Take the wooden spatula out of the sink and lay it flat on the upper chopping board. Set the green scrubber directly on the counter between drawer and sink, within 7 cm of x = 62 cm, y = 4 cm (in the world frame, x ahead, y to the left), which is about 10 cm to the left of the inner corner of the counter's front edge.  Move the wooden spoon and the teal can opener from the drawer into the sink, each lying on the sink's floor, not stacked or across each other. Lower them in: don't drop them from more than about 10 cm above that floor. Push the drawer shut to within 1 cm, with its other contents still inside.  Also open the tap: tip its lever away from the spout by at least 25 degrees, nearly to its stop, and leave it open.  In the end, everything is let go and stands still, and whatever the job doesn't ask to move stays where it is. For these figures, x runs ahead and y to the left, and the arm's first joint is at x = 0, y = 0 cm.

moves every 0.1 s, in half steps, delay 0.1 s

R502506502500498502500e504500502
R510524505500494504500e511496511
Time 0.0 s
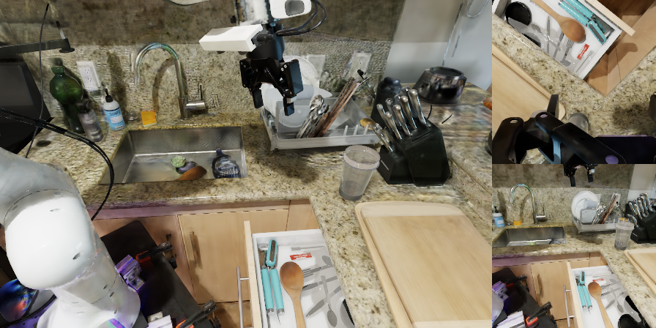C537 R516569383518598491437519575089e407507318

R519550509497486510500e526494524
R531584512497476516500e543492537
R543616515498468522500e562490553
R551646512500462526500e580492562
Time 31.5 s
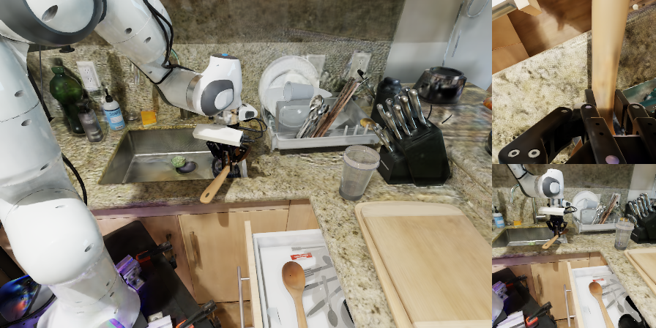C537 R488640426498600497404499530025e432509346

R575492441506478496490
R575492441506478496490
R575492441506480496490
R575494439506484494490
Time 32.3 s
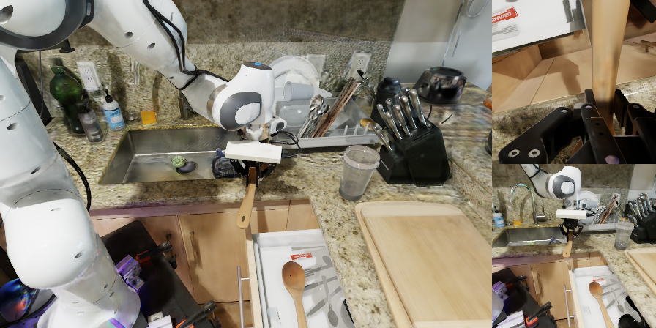C537 R507639405498600498401498514025e434508341

R573492435504490494490
R573492433504492496490
R573492431504492496490
R571492431502492496490
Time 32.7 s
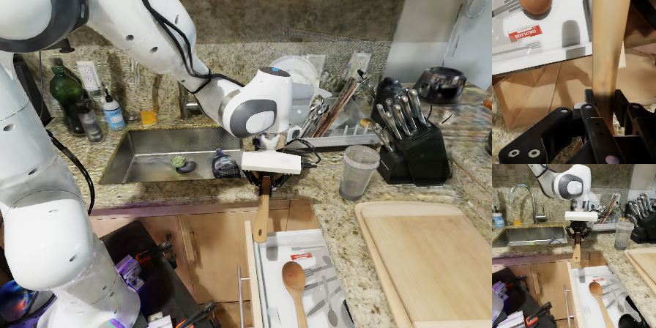C537 R516639393498600499401498510025e435508339

R573492433502492496490
R577490434502492494490
R579490436502492494490
R587490438502492496490
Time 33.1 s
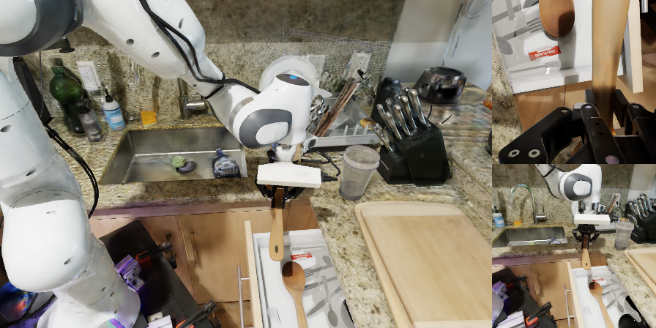C537 R524638382498600499400498507025e436508337

R591492441500492496490
R595496443500492496490
R598500445500492498490
R602502448498492500490
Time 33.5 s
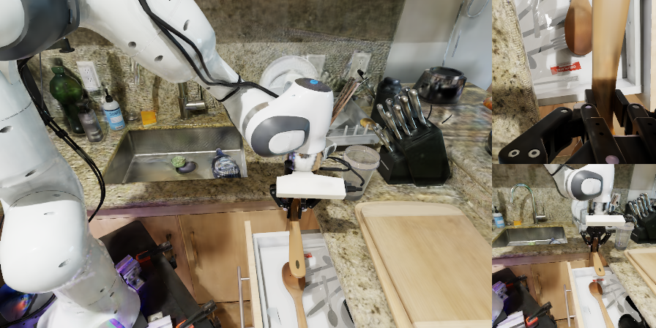C537 R534636372500600500400500504025e439509336

R604502448498492500490
R610502452498494500490
R612504456
R613504460498496500490
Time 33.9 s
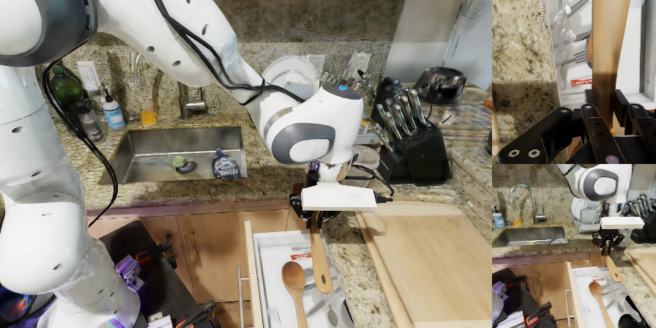C537 R545636363500600501400500501025e445511337

R619506465
R623506469
R625506471
R626508477
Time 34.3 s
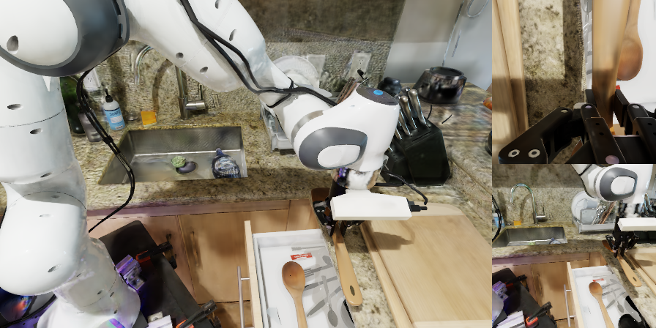C537 R558635358501600501400501501025e454514338

R630508482
R629508486
R631510490
R633510494
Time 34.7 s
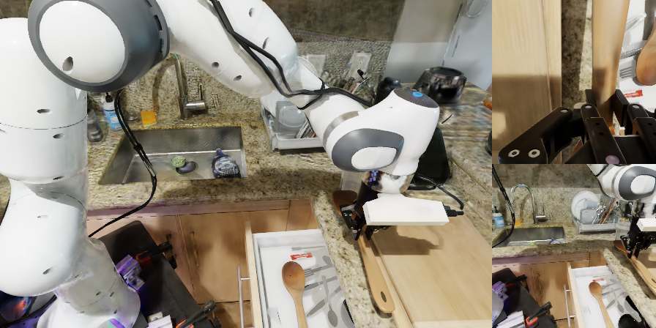C537 R572634355500600501400500501025e463520340

R633512496
R635512498
R635514498
R635514498
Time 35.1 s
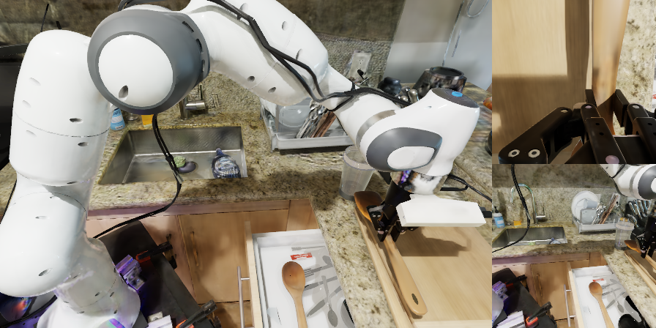C537 R587634354500600500400500501025e474529342

R633526498
R624534499
R614540501
R600540504
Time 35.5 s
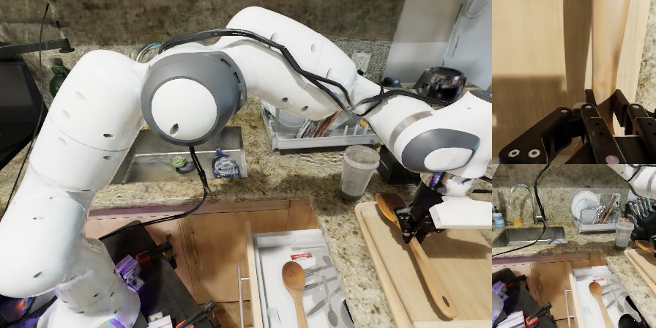C537 R599635353500600500400500501025e482538342

R578544504
R558546506
R544544505
R534538505
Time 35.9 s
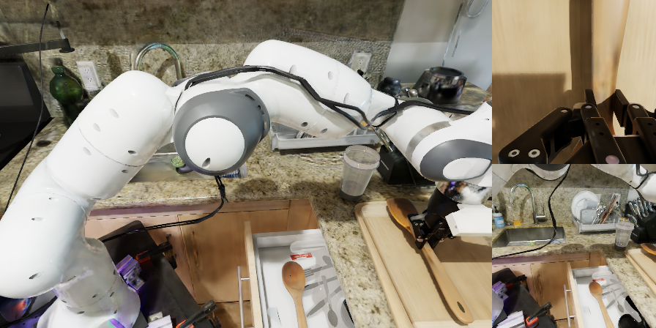C537 R607640353499600500400499501025e489548342

R530534504
R528530504
R526526504
R524526504
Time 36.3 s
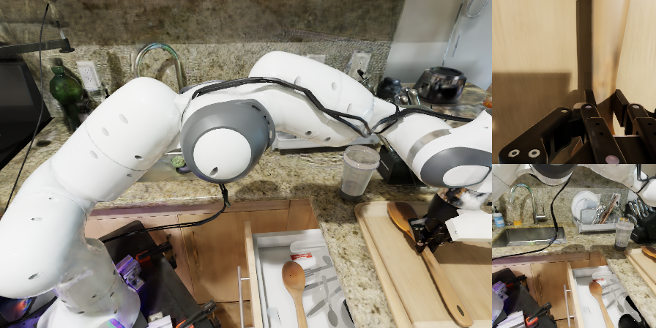C537 R608643353499600500400499500025e491552342

R522528504
R522524504500498498526
R522520504500498498526
R524518504498498496526
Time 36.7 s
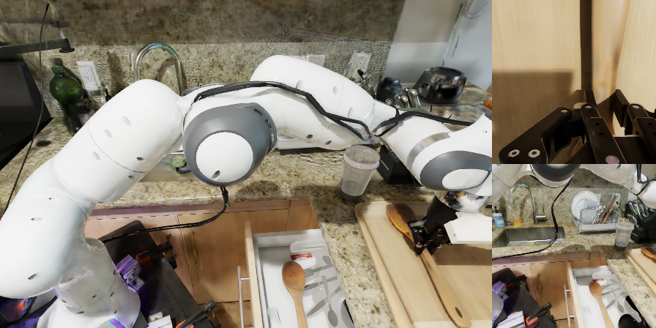C537 R608645353499600500400499500028e492553342

R522516504498498496517
R520516503498498498509
R520516503
R520514503
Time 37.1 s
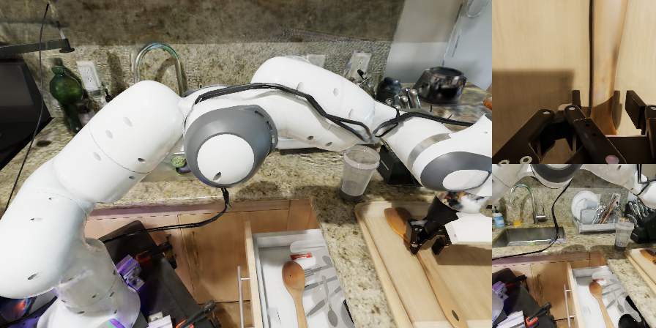C537 R609645353499600500400499500050e492554342

R514510501
R510504499
R504498498
R500494498
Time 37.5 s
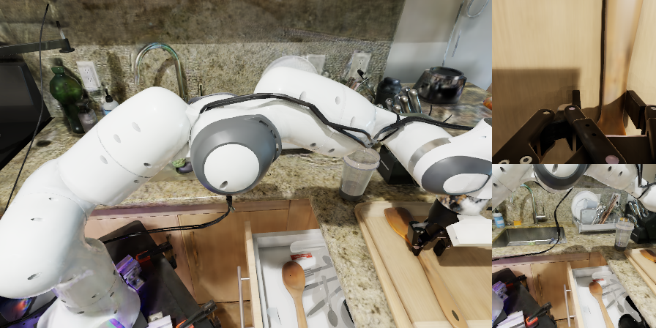C537 R611647354500600500400500500050e493557342

R496494498
R496496498
R494500498
R494500498
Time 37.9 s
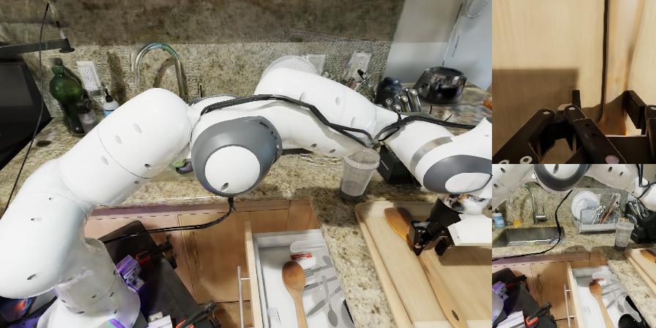C537 R611647354500600500400500499050e494557342

R496500498
R496500498
R496500498
R496500498
R496500500
R496500500
R496500500
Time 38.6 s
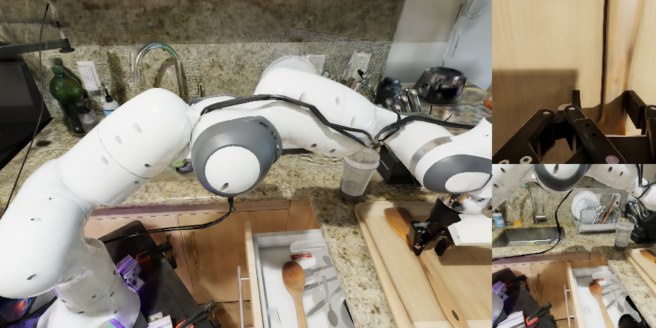C537 R611647353500600499400500499050e494557342

hold
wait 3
R498496500
R500496500
hold
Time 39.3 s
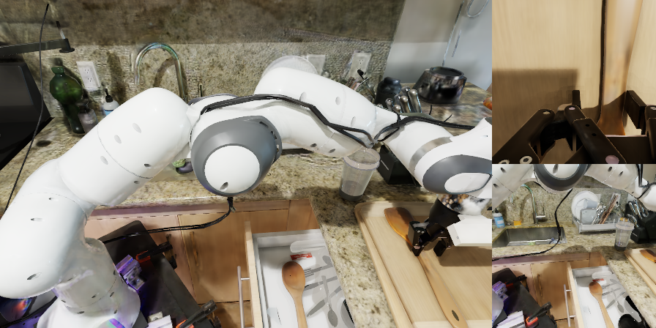C537 R611647353499600499400499499050e493557342

hold
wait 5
R496474500
R492446497498500498500
R463442489
